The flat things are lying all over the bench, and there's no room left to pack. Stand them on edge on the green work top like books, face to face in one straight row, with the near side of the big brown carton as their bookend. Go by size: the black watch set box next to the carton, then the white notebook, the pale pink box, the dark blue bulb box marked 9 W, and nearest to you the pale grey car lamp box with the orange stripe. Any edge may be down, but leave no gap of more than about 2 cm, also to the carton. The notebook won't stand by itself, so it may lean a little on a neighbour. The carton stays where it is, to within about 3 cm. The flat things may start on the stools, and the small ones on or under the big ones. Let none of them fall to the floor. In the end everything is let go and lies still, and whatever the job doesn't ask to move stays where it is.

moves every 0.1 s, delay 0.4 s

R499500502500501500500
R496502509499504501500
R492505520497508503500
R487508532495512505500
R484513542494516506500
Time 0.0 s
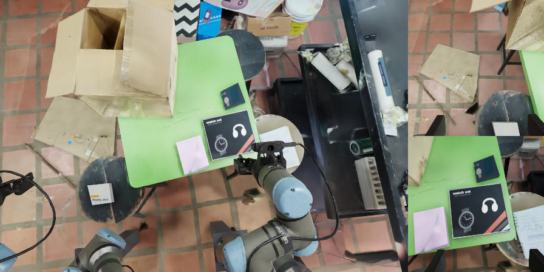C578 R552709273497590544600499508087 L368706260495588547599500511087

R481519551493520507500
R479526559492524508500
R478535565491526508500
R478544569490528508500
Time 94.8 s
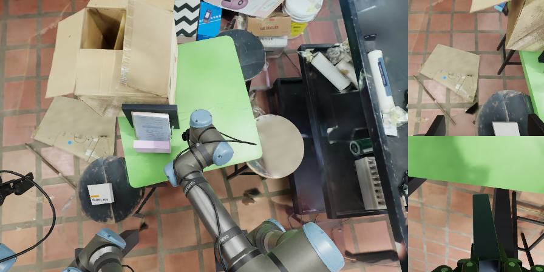C578 R508773264499588453595516528020 L368706260495588547599500511087

R437512524511457503490
R419514524512449503490
R406515519512445503490
R400513511511445502490
R404511503509449501490
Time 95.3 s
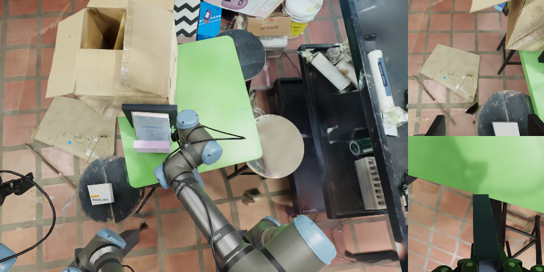C578 R500775268508591459585515550020 L368706260495588547599500511087

R420509497507459500490
R447506495505474500490
R475503496503488500490
R493500499501497500490
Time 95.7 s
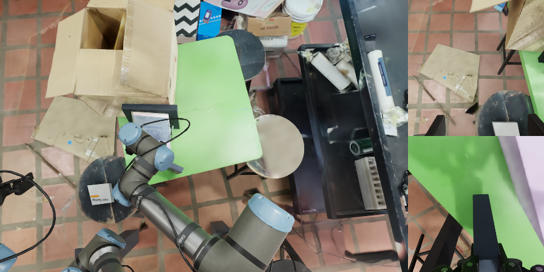C578 R471779276524595482542507591020 L368706260495588547599500511087

hold
hold
hold
hold
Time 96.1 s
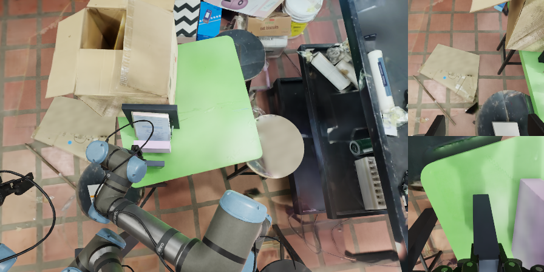C578 R449782275528596499504500600020 L368706260495588547599500511087

R500502501500501501490
R500504502501502502490
R500506503
R500506502
R500504502
R501505502
R501505502
R501505502
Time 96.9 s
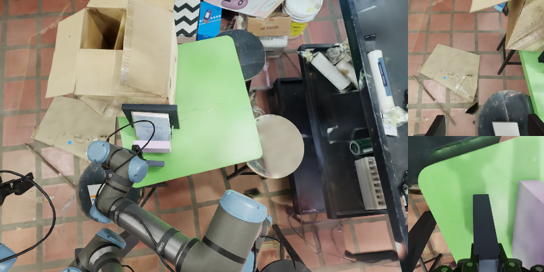C578 R449783276526596499505499600020 L368706260495588547599500511087

R501504501
R501503501
R501503501
R500503501
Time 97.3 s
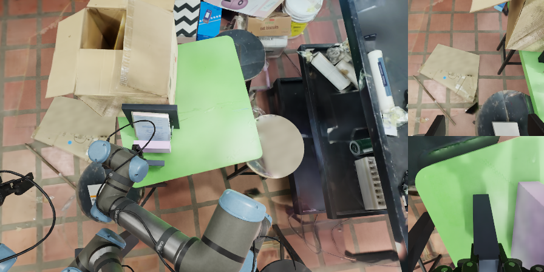C578 R449784276526596499505499600020 L368706260495588547599500511087

R501504501
R501503501
R501503501
R500503502
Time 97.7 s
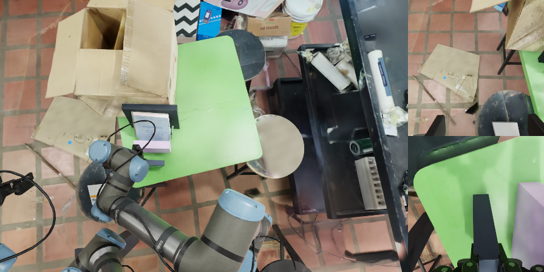C578 R449785276526596499505499600020 L368706260495588547599500511087

R500504502
R501504502
R500503501
R501503501
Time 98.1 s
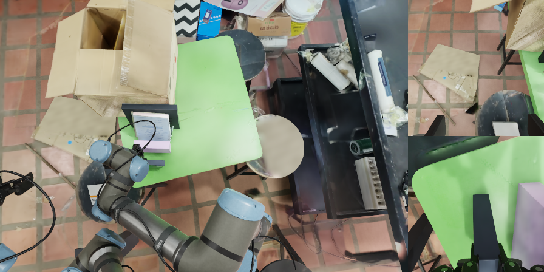C578 R449786277526596499505499600020 L368706260495588547599500511087

R501503501
R501502500
hold
hold
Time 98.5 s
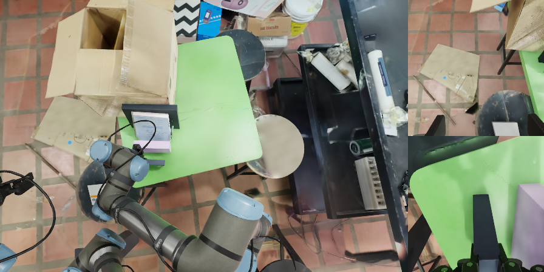C578 R449787277526597499505499600020 L368706260495588547599500511087

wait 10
R501501500500500500517
R501501500500500500517
R501501500500500500517
R501501500500500500511
hold
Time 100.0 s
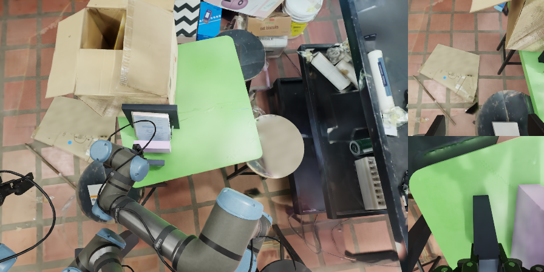C578 R449787277526597500505499600020 L368706260495588547599500511087

hold
hold
hold
hold
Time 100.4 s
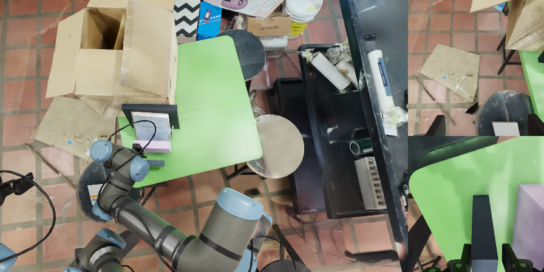C578 R449788277526597499505499600037 L368706260495588547599500511087

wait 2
R499495500
R498491500
R496486500
R495485500
R495484500
R495485500
R495485500500500500538
R495485499500500500538
R496490499500500500538
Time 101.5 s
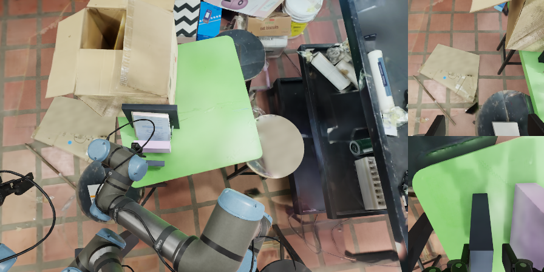C578 R448784277526596499505499600037 L368706260495588547599500511087

R498495499500500500525
R499499499500500500514
hold
hold
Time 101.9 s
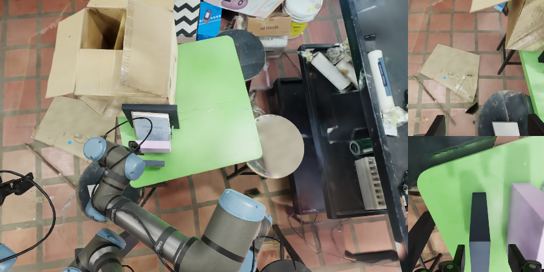C578 R447779278526596499505499600056 L368706260495588547599500511087

hold
R509492507
R537474525
R579449547500500501500
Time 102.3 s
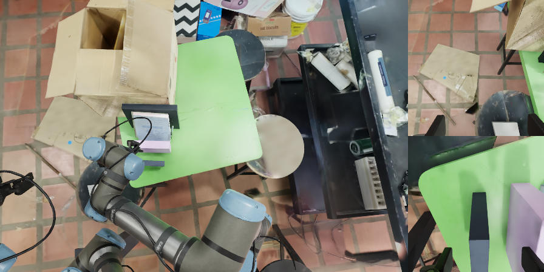C578 R447778278526596499505499600075 L368706260495588547599500511087

R621427558500500502500
R590448538
R606445529
R628439518
R616445515
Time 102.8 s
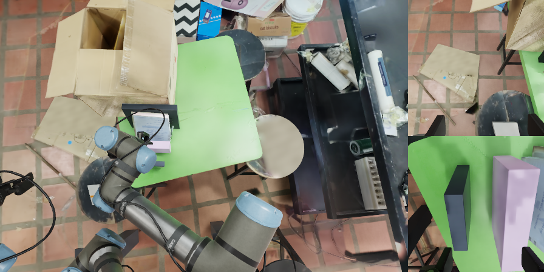C578 R464767287526597499505499600075 L368706260495588547599500511087

R608451498
R606455486500500499500
R595460487
R568473483
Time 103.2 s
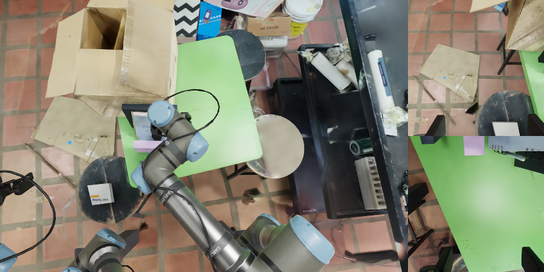C578 R507745297525597499505499600075 L368706260495588547599500511087

R543484486
R537486488
R509497497
hold
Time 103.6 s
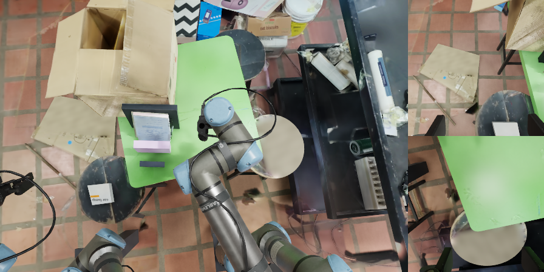C578 R541730292525597499505499600075 L368706260495588547599500511087

hold
hold
L501507502499503501500
L503526509496510502500
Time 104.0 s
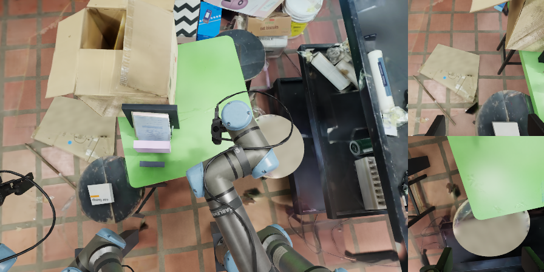C578 R550726289525597499505499600075 L368706260495588547599500511087

L509555518492520504500
L519584523489531506500
L533607522486539508500
L548622514485546510500
L561630502484550510500
L568629484484552510500
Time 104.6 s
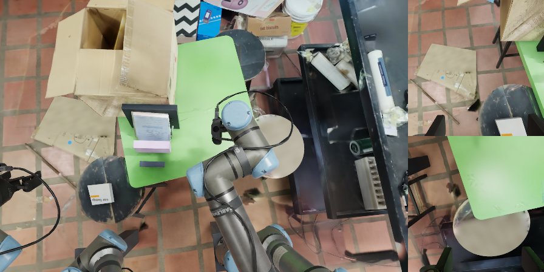C578 R550726289526597499505499600075 L370718264499591542600504495087

L569620467484551510500
L564604454486548509500
L553585449488542507500
L539562454491533505500
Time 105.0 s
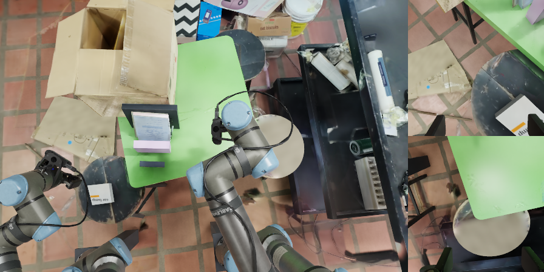C578 R550726289526597499505499600075 L387761267506597523579510440087

L523537469494520504500
L510516485498509502500
L502504496
hold
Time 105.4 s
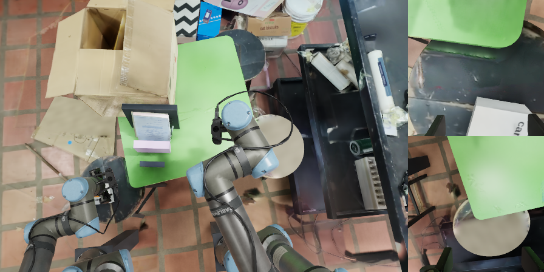C578 R550726289526597499505499600075 L409797251502600504533503405087

hold
hold
L500503502500498500460
L500507503500496500460
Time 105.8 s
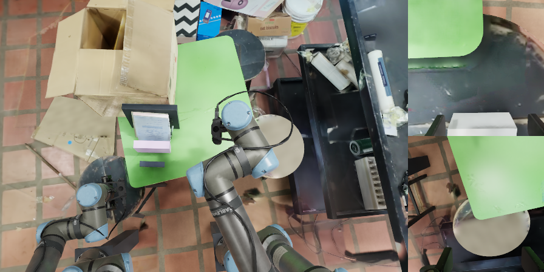C578 R550726289526597499505499600075 L413804245500600500520500402087

L500512502500497500460
L499515500500499500471
L499516499499500500487
L498516499499500500494
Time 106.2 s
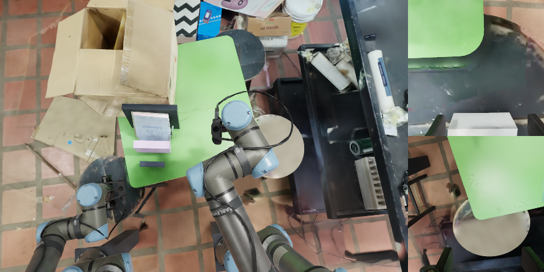C578 R550726289526597499505499600075 L413804245500600500521500402079

L498516499
L497516499
L498516499
L499516499
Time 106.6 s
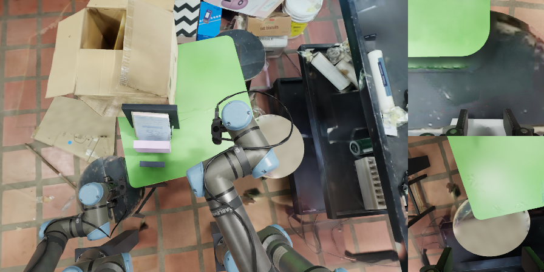C578 R550726289526597499505499600075 L412809246500600500523500403042

L495512499
L491507499
L486502498
L485501497
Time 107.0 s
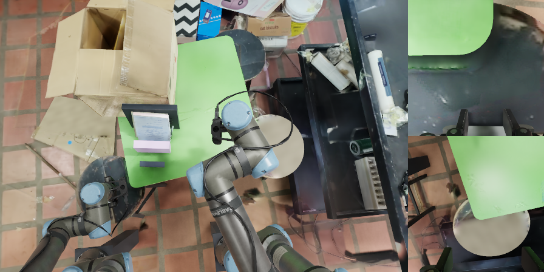C578 R550726289526597499505499600075 L412815246500600500523500403042

L484501497
L484500498
L485500498
L485500499
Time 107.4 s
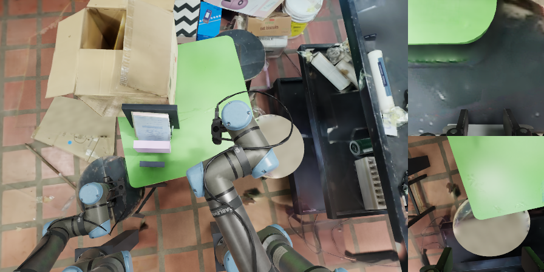C578 R550726289526597499505499600075 L408817245500600500523500403042

L485500498
L484500498
L484500498
L485501498
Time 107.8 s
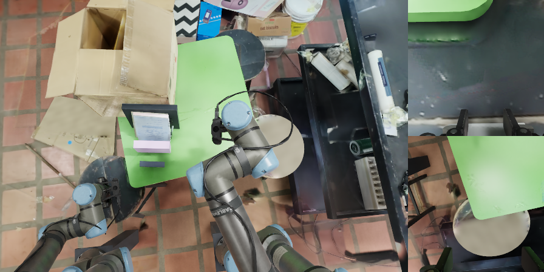C578 R550726289526597499505499600075 L403817245500600500523500403042

L485500498
L485500498
L485500498
L485500498
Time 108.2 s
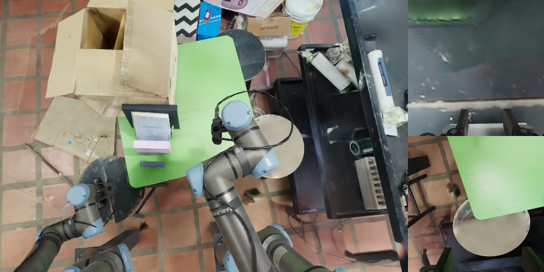C578 R550726289526597499505499600075 L397817244500600500523500403042

L485500498
L484500498
L485500498
L485500498
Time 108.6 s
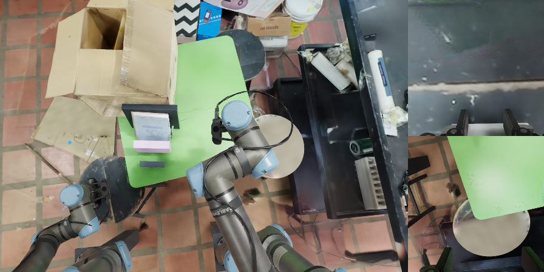C578 R550726289526597499505499600075 L391818244500600500523500403042

L485500498
L484500498
L490500499
L496500500
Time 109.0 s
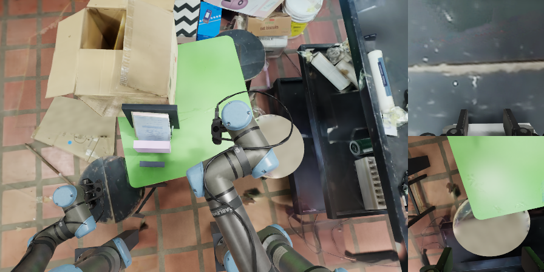C578 R550726289526597499505499600075 L386817243500600500523500403042

L504496501
L508492501
L507487501
L503485501
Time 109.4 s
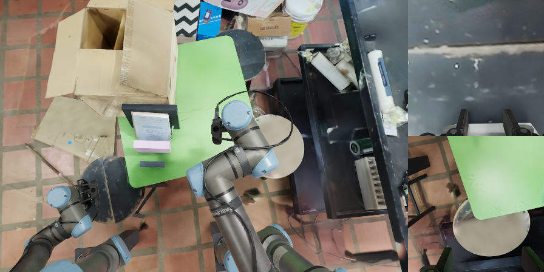C578 R550726289526597499505499600075 L381817243500600500523500403042

L500484501
L500484501
L500484501
L500483501
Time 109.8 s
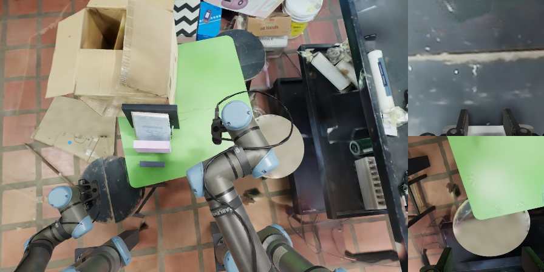C578 R550726289526597499505499600075 L383815243500600500523500403042

L501483501
L501483501
L500484503495498496540
L499484505490496491540
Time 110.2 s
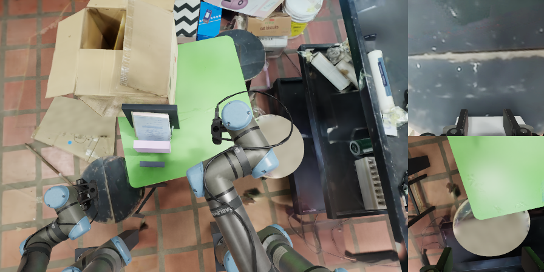C578 R550726289526597499505499600075 L383809243500600500523500403042

L498484507486494488540
L498485506485494487530
L499491504490497492517
L499496502496499496500
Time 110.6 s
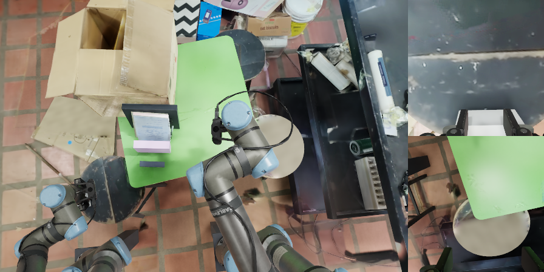C578 R550726289526597499505499600075 L384803243503600496524496403048

hold
hold
L498501501499498499500
L492503504495493495500
